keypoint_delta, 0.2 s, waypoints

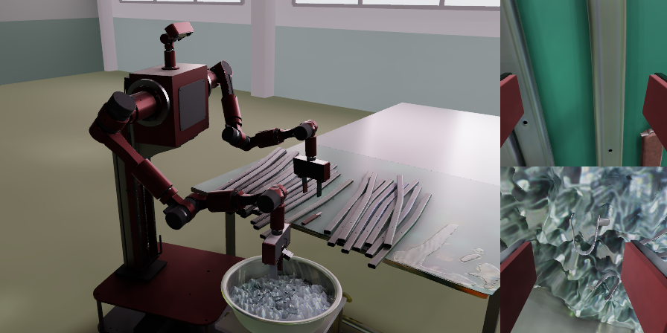R 89 886 1393, 0 100 1, -39 1 -92, 48. L 265 800 1876, 7 100 1, 72 -4 -70, 67. Camera 868, 0 34 94, 100 0 0

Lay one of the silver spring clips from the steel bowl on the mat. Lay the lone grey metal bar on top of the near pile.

R503499499497501496501501504 L511506480475504513490496482
